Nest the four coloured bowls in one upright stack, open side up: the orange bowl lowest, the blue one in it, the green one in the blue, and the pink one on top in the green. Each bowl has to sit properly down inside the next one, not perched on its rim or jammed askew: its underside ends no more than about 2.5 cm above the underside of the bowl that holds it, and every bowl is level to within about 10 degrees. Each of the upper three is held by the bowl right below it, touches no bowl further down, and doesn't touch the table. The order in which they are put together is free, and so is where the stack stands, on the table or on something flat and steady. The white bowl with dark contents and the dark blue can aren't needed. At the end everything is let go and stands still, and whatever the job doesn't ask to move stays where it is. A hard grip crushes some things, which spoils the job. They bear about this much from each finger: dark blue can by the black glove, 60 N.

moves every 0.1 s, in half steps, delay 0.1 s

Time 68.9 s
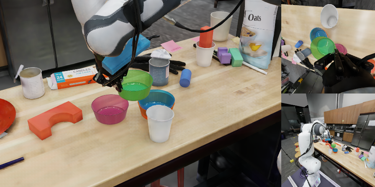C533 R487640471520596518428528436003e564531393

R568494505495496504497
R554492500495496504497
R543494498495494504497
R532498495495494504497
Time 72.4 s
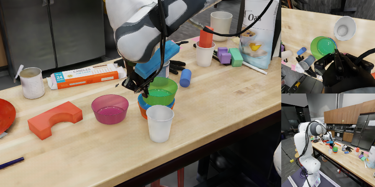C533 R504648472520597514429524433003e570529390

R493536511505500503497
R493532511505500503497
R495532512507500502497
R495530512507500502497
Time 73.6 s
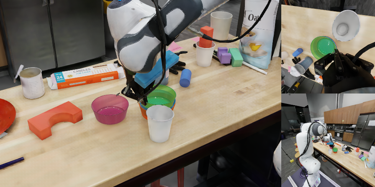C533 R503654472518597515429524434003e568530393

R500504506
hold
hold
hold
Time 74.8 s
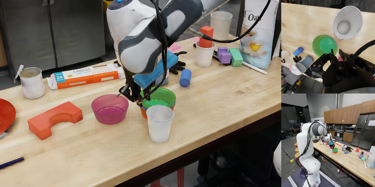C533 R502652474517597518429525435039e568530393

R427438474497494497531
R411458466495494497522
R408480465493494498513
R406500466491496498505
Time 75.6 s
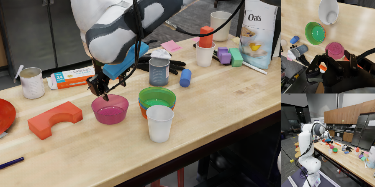C533 R478644469516596521434526430070e561533394

R426536484493500496500
R440532487493500496500
R455524490494500495500
R471524494494502495500
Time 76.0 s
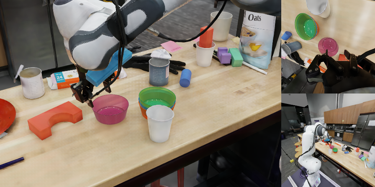C533 R468648467515597520435525428070e555537398

R482526495494502495500
R491526497496502495500
R493526496496502495500
R493526496
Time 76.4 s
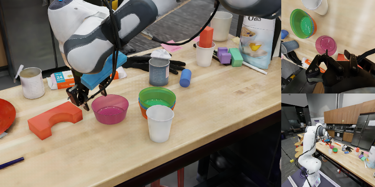C533 R467651467516597519435525428070e552539400

R491524497
R491524497
R491520497
R491514497
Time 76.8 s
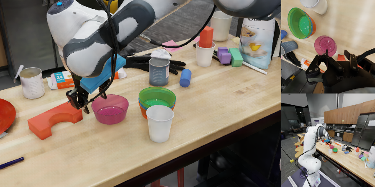C533 R466654468517597519435525429070e551540401

R493510496
R493508496
R493506496
R492506494
R494506495
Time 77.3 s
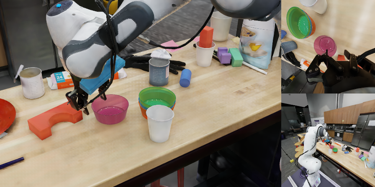C533 R466655468517597519435525429070e550540401

R496506495
hold
hold
R504498501
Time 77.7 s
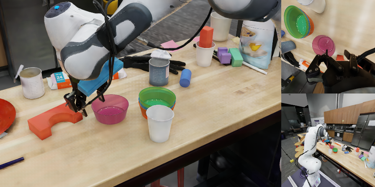C533 R465656467517597518435525428070e549541402

R504496501
R504496501
R504498499
hold
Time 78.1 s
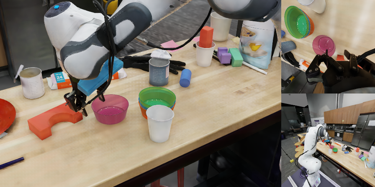C533 R465655467517597518435525429070e549541402

hold
hold
R507526504500498500460
R511552507500498500460
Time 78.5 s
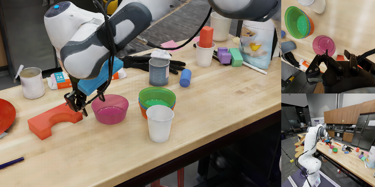C533 R465656467518597518435525429068e549541402

R511552507500498500460
R506542507501500502460
R499524504501500504460
R497510503502500506460
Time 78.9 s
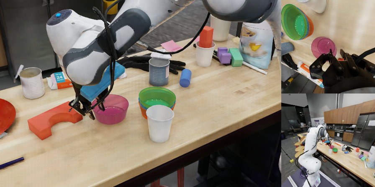C533 R467662468520597517435526428031e548543404

R495504504502498506469
R495504504502498506478
R499504502501500504487
R502504501
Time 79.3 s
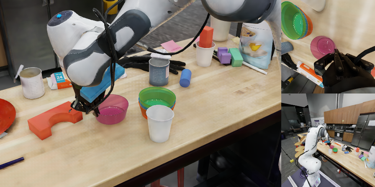C533 R466662468518597517435525428003e548543404

R504504499
R506504498
R504480499
R503454497
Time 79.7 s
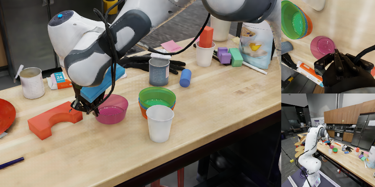C533 R466662468517597518435525428003e548542404

R508414498500504500497
R511378497500506500497
R539356499498512499497
R564346498495516497497
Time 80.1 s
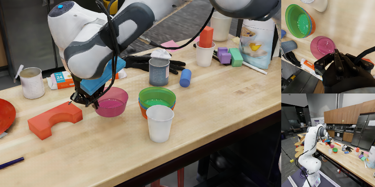C533 R467650470516597520433526430002e552539401

R585380499495516497497
R598418500493514498497
R608454497491512497497
R584478489491508497497
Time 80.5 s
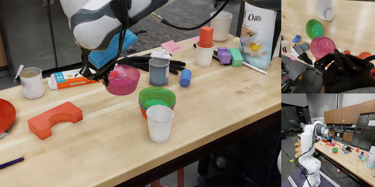C533 R478636473518596520427526437002e560533395

R584490487491506497497
R578494487491504498497
R574496488492504500497
R566494491492504502497
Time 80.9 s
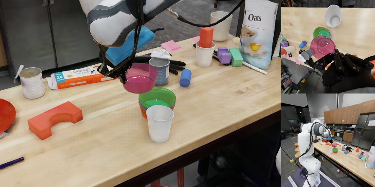C533 R491636474521596518425528440002e566531393

R552492491493502504497
R536496489493500504497
R526500488495498504497
R519504488495496504497
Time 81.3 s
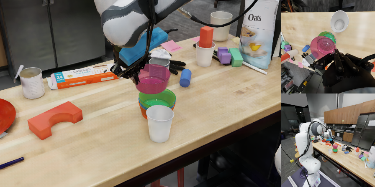C533 R498637475521596517423527442002e569529391

R516504489495496504497
R514502492494496502497
R513500494494496502497
R511498497495496504497
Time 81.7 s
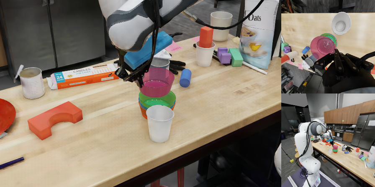C533 R501640475521596516423527442002e570529390

R510496497
R507492496
R502488493
R500486492
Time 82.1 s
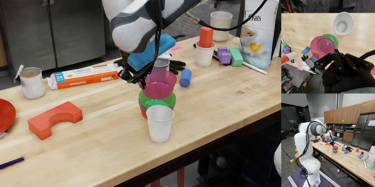C533 R502641475521596516423526442002e571529390

R498486492
R498488492
R500492494
R501496496
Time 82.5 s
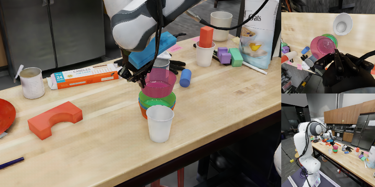C533 R502639475519597515423524440002e571529389

R503500497
R503502497
hold
hold
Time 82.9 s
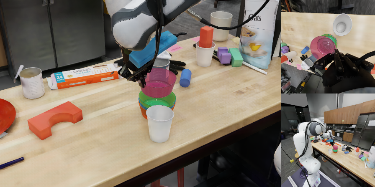C533 R502639474519597515424524440002e572528389

hold
hold
hold
hold
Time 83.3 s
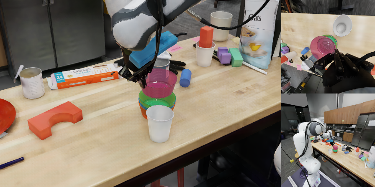C533 R502639474519597515424524440002e572529389

hold
R500518500
R504534499
R503538497
R500546500
R495546506
R495544510
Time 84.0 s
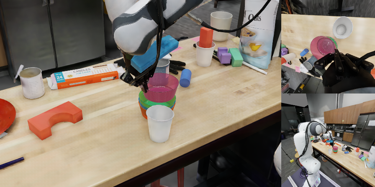C533 R504644472520597513424524439002e571529390

R493540512
R493536512507502502497
R493534512507502502497
R495532512506502500497
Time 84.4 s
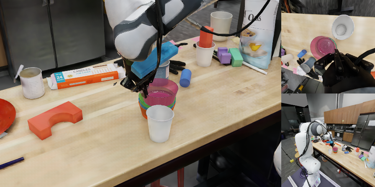C533 R504648472520597512424523439002e570529391

R495532512506502500497
R496528514506502500497
R496522514509502502497
R496516514509500502497
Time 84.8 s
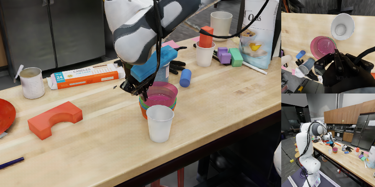C533 R503650472520597511424523440002e569530392

R498514513509500502497
R498512513506500500497
R500512513506500500497
R499510511506500500497
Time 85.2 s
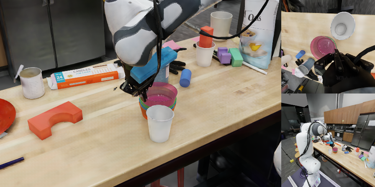C533 R503651473520597513424524440002e568530393

R498508509
R500504506
hold
hold
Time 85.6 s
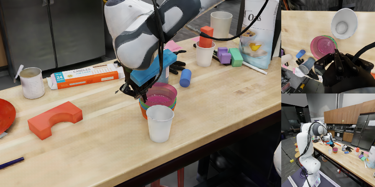C533 R503652473520597515424525440002e568530393

hold
hold
R500496500500500500540
R500496500500500500540
R500478500500500500540
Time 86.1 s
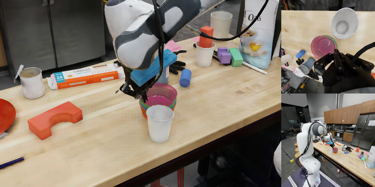C533 R503652474520597515424525440013e568530393

R499462498500500500540
R501428496500500500540
R507402489498500499540
R519378473497500497540
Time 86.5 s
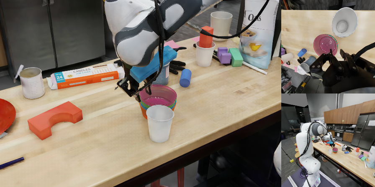C533 R503646475519597517423526442048e570529391

R525368459496498499540
R526380446494498500531
R526396442492498500522
R518434449490498501514
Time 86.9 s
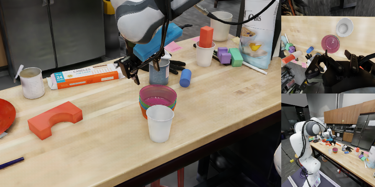C533 R507628473520596519423527443082e576527384

R510468457490496501505
R504492465489496499500
R501504468489496499500
R500506471489496499500
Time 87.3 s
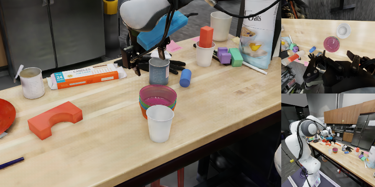C533 R508624471520596519423527443087e580526380

R498504471489496499500
R498500478492498500500
R498498486
R498496494
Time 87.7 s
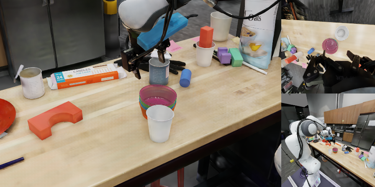C533 R508625468520597515423525441087e580526380

R501496498
R500496500
hold
hold
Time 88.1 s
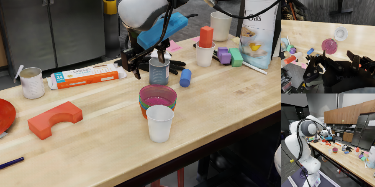C533 R508624468520597514423524441087e580526379

hold
hold
hold
hold
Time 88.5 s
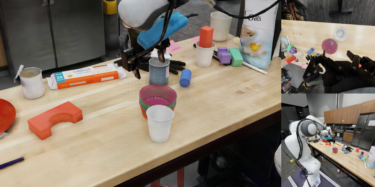C533 R508624468520597514423524441087e580526379

hold
hold
hold
hold
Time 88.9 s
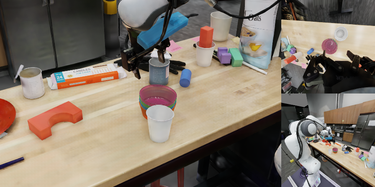C533 R508624468520597514423524441087e580526379

hold
hold
hold
hold
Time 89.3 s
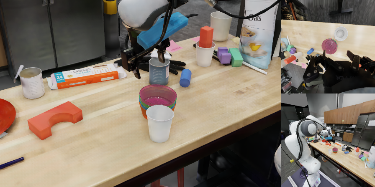C533 R508624468520597514423524441087e580526379

done
